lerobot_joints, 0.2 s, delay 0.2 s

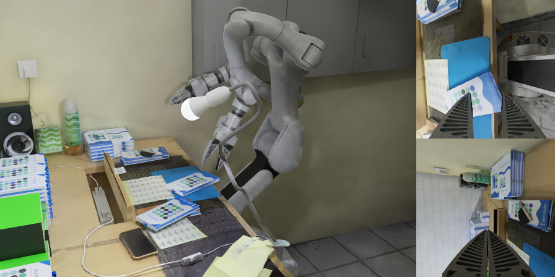R joints -127 12 10 -167 97 -14 -57, 434 -253 267, 92 0 -39, -39 0 -92, 0. L joints -39 -8 140 -137 -125 20 51, 346 33 60, 47 -2 -88, -88 3 -47, 64. Camera 972 1679 820, -33 -88 -34, -94 35 0
{"right_j1.pos": -126.8, "right_j2.pos": 12.1, "right_j3.pos": 9.5, "right_j4.pos": -166.8, "right_j5.pos": 96.8, "right_j6.pos": -14.4, "right_j7.pos": -56.8, "right_grip.pos": 0, "left_j1.pos": -39.0, "left_j2.pos": -7.6, "left_j3.pos": 139.5, "left_j4.pos": -137.2, "left_j5.pos": -125.4, "left_j6.pos": 20.4, "left_j7.pos": 51.0, "left_grip.pos": 53}

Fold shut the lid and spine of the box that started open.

{"right_j1.pos": -126.8, "right_j2.pos": 12.1, "right_j3.pos": 9.5, "right_j4.pos": -166.8, "right_j5.pos": 96.8, "right_j6.pos": -14.4, "right_j7.pos": -56.8, "right_grip.pos": 0, "left_j1.pos": -43.2, "left_j2.pos": -5.6, "left_j3.pos": 136.9, "left_j4.pos": -141.4, "left_j5.pos": -128.1, "left_j6.pos": 20.7, "left_j7.pos": 51.0, "left_grip.pos": 54}
